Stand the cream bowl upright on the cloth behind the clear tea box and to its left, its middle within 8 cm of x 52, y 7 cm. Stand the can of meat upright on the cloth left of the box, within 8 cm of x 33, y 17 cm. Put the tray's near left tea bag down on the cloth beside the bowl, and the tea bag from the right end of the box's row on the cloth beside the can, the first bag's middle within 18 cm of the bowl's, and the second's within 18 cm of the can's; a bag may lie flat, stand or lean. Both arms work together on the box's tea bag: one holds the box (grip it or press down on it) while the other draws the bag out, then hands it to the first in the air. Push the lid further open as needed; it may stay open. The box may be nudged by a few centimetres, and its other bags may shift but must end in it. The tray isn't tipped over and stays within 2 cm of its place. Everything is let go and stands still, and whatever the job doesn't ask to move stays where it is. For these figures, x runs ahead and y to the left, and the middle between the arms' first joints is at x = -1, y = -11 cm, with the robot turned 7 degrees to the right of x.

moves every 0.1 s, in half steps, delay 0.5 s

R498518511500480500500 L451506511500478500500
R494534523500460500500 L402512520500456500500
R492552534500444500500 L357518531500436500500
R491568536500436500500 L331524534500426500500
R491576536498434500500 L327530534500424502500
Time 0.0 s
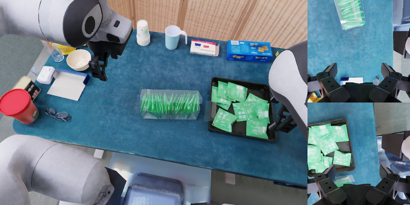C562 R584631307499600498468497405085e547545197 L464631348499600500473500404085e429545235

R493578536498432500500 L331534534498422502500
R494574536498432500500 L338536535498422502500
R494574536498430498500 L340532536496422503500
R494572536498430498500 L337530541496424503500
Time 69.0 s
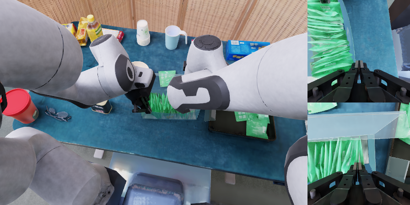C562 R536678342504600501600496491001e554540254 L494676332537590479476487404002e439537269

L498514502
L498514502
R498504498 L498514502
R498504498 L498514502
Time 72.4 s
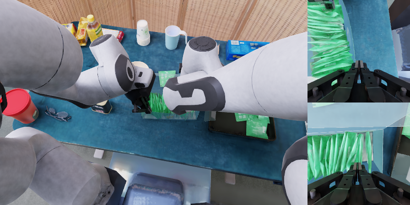C562 R532679340503600499600497493001e553540254 L494676332537590479476487404002e439537269

R493514503 L498514502
R494514503 L498514502
R495506505 L498514502
R495498507 L498514502
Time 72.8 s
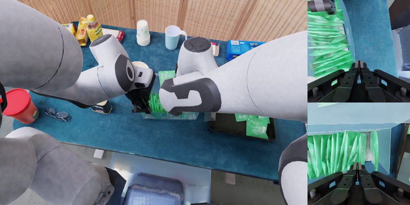C562 R529679340503600499600497493001e553540255 L494676332537590479476487404002e439537269

R498486509 L498514502
R498474509 L498514502
R509472506 L498514502
R521474504 L498514502
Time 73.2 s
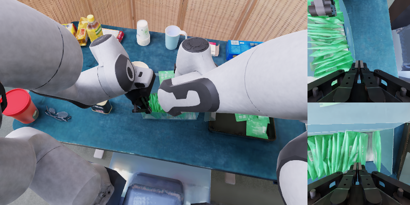C562 R528679340503600499600497493001e552541255 L494676332537590479476487404002e439537269

R533476500 L498514502
R542478498 L498514502
R548478497 L498514502
R548478495 L498514502
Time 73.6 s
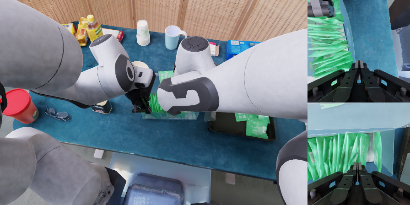C562 R527678341503600500600497492001e552541255 L494676332537590479476487404002e439537269

R543480492 L498514502
R533482490 L498514502
R530482486 L498514502
R530482486 L498514502
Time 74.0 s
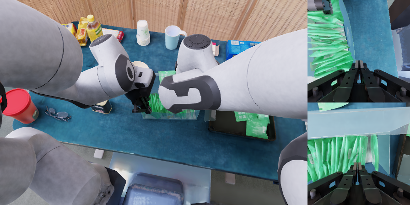C562 R529678342503600500600497491001e553540255 L494676333537590479476487404002e439537269

R534482485 L498514502
R534482485 L498514502
R530482486 L498514502
R524482485 L498514502
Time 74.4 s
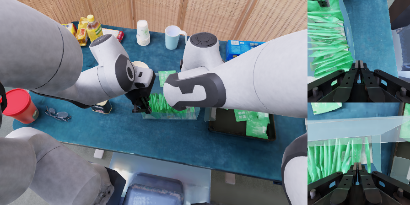C562 R533677342503600500599497491001e554540255 L494676333537590479476487404002e439537269

R519484484 L498514502
R517484485 L498514502
R517484485 L498514502
R518484486 L498514502
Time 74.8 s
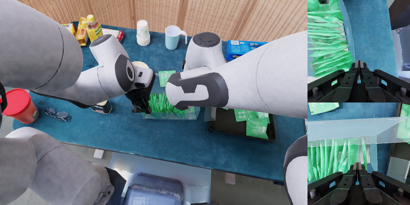C562 R535677342503600500600497491001e554540254 L494676333537590479476487404002e439537269

R514484489 L498514502
R511488492 L498514502
R505494495 L498514502
L498514502
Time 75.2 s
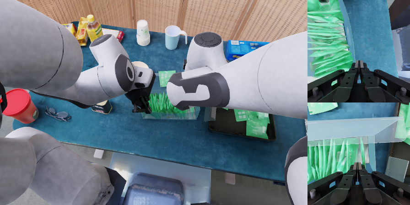C562 R536677342503600500600496491001e554540254 L494676333537590479476487404002e439537269

R498504498 L498514502
R496504501 L498514502
R496504503 L498514502
R497502505 L498514502
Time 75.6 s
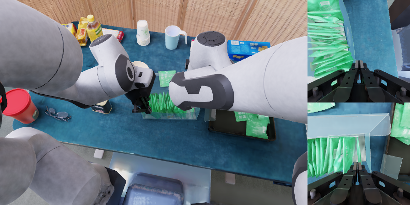C562 R538674341504600500600496492001e554539251 L494676333537590479476487404002e439537269

R497502505 L498514502
R497502505 L498514502
R497502505 L498514502
R497502505 L498514502
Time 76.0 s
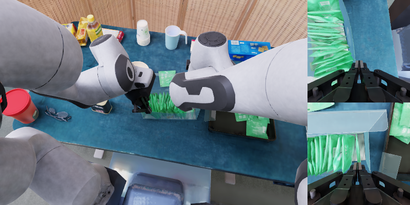C562 R538674340504600499600496492001e554539250 L494676333537590479476487404002e439537269

R497502505 L498514502
R497502505 L498514502
R497502505 L498514502
R497502505 L498514502
R497502505 L498514502
R497502505 L498514502
L498514500
L498514502
L498514500
L498514500
L498514500
R500504498500500500521 L498514500
R500508498500500500521 L498514500
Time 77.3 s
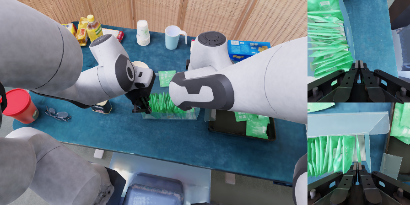C562 R538675341504600499600496491001e554539251 L494676333537590479476487404002e439537269

R500512498500500500518 L498514502
R500514500500500500509 L498514500
R500512500 L498514500
R500508502 L498514500
R500504502 L498514500
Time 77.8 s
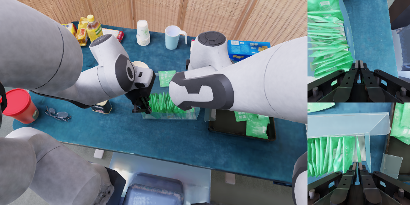C562 R538675341504600499600496491009e554539251 L494676333537590479476487404002e439537269

L498514500
L498514500
L498514500
L498514500
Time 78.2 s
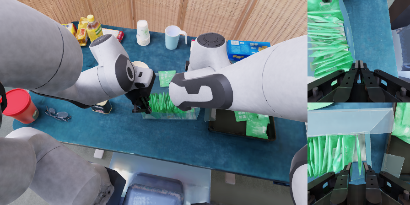C562 R538676340504600498600496492022e554540252 L494676333537590479476487404002e439537269

L498514500
L498514500
L498514500
L498514500
R504504499 L498514500
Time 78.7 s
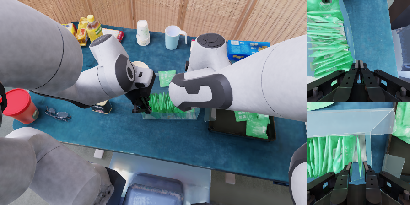C562 R538677341504600499600496492022e554540253 L494676333537590479476487404002e439537269

R504506499 L498514500
R504508499 L498514500
R504510499 L498514500
R506512499 L498514500
R506512499 L498514500
R506512499 L498514500
R506512499 L498514500
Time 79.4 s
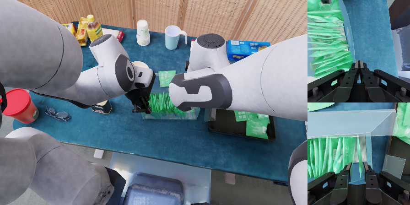C562 R538677341503600499600496492022e554540253 L494676333537590479476487404002e439537269

R508512499 L498514500
R508512499 L498514500
R508508499 L498514500
R508506499 L498514500
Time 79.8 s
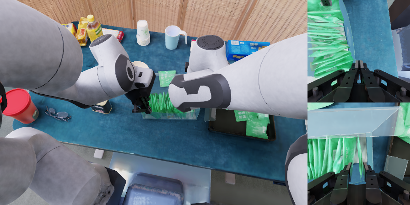C562 R538679341503600499600497492022e554540254 L494676333537590479476487404002e439537269

R508502499 L498514500
R510500498 L498514500
R510500498 L498514500
R510500498 L498514500
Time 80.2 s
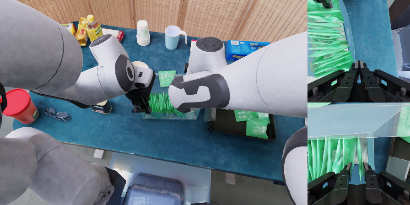C562 R537680341503600499600497492022e554541256 L494676333537590479476487404002e439537269

R508500499 L498514500
R508500499 L498514500
R506500497 L498514500
R504500497 L498514500
